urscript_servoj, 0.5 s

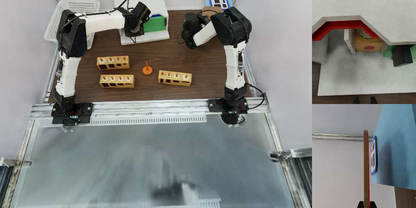R joints 27 126 63 57 70 93, 491 -328 134, 73 -68 -2, -5 -2 -100, 5. L joints -46 129 107 -40 -33 -44, 442 84 97, 66 11 -74, 14 -99 -2, 10. Camera -291 -23 746, 39 -1 -92, -3 -100 0
servoj([0.4698, 2.1966, 1.0989, 1.0012, 1.2241, 1.6158]) # right
rq_move(241) # right
servoj([-0.7978, 2.2593, 1.8631, -0.6939, -0.5825, -0.7744]) # left
rq_move(228) # left

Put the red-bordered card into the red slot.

servoj([0.4686, 2.1834, 1.1038, 1.0368, 1.2322, 1.6005]) # right
rq_move(255) # right
rq_move(230) # left
